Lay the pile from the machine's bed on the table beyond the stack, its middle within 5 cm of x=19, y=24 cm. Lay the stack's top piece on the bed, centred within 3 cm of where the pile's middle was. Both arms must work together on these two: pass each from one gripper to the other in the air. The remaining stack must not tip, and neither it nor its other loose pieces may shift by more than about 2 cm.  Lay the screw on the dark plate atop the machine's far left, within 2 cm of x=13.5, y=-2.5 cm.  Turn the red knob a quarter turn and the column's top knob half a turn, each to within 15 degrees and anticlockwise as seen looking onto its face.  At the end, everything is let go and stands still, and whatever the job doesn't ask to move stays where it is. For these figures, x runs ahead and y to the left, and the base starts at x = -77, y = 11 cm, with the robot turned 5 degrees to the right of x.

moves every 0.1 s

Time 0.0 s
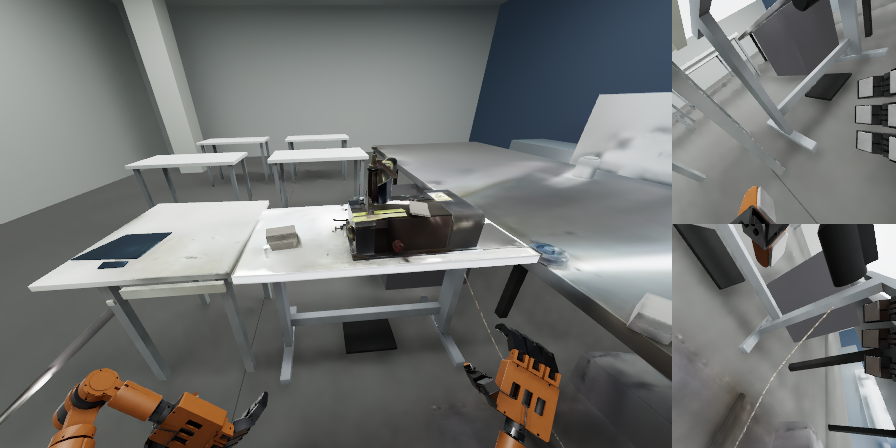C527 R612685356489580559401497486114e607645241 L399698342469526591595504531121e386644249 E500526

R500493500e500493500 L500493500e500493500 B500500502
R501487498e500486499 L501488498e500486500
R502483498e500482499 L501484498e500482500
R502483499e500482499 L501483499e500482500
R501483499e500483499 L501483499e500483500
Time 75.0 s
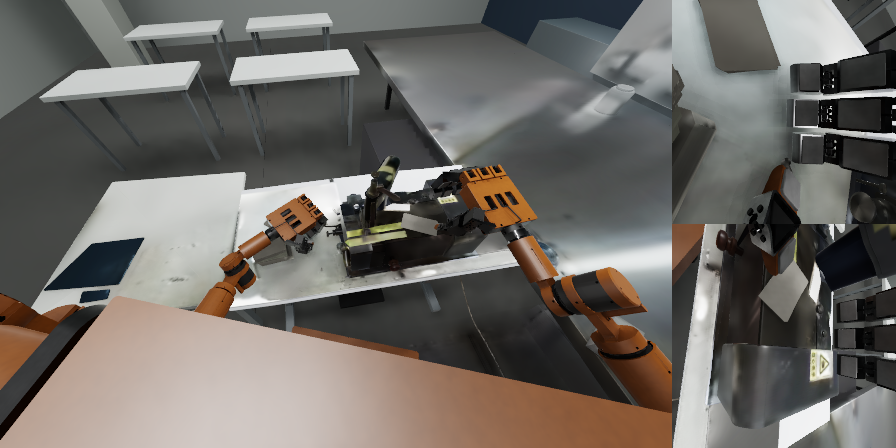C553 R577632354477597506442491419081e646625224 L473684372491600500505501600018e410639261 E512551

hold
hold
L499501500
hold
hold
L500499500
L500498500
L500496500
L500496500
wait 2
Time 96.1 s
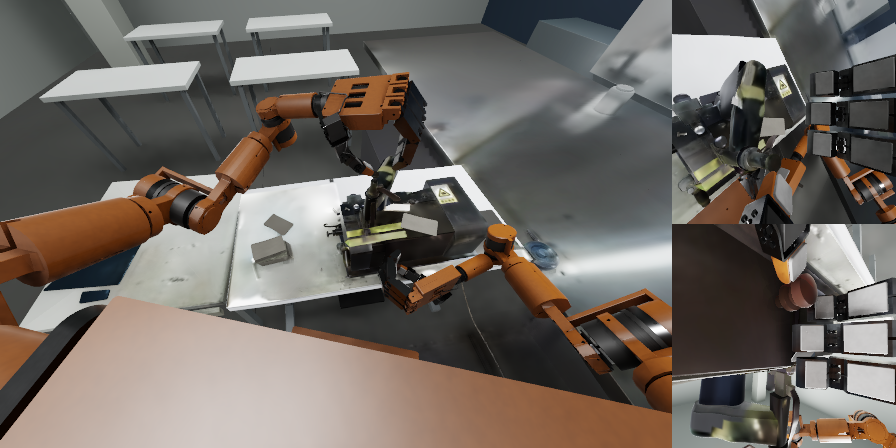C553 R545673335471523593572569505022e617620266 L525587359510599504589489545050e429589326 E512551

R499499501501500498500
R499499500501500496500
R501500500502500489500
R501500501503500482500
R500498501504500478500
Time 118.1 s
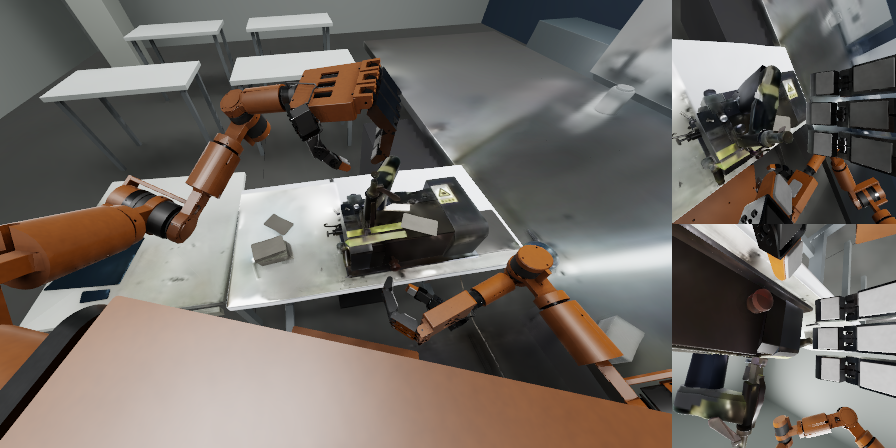C553 R548670315473524593579561507049e633628242 L511581356510599504585490552051e412598326 E512551

hold
hold
hold
hold
hold
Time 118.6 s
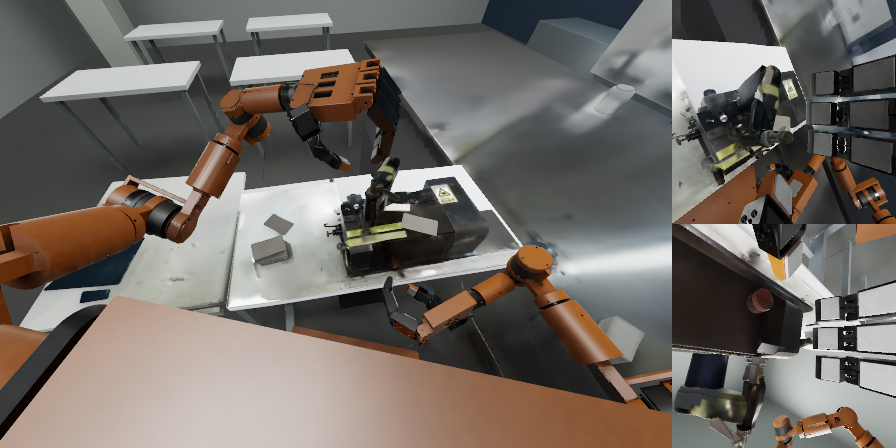C553 R548670315473524593579561507049e633628242 L511581356510599504585490552051e412598326 E512551

hold
hold
hold
hold
hold
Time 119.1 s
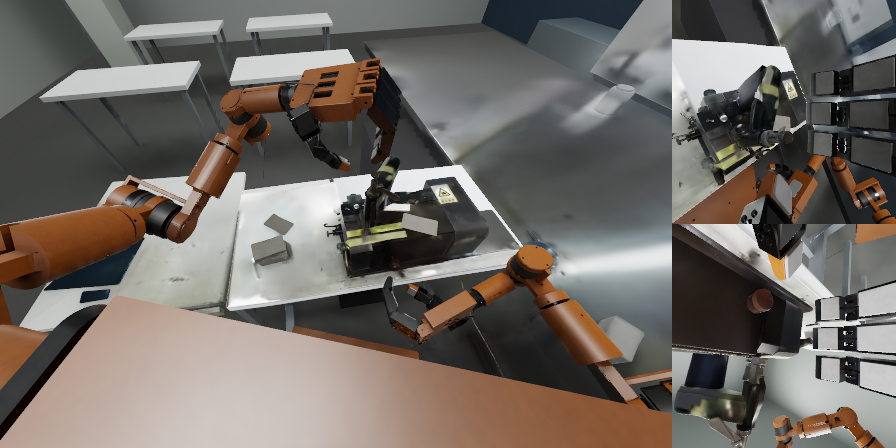C553 R548670315473524593579561507049e633628242 L511581356510599504585490552051e412598326 E512551

done
